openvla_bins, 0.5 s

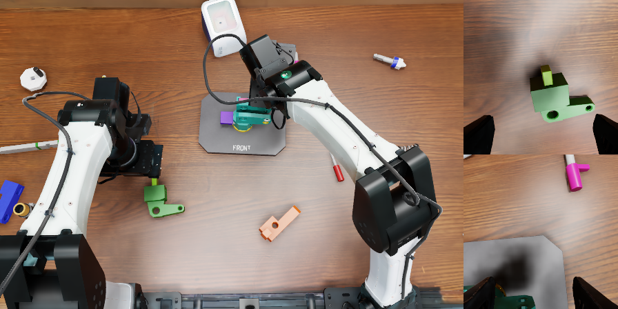R 95 -139 875, 8 -15 99, 99 11 -6, 56. L -190 33 816, 10 36 93, 99 2 -11, 72. Camera 896, 0 -31 -95

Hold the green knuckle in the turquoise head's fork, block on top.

171 118 132 126 129 135 150 138 138 140 103 117 118 188
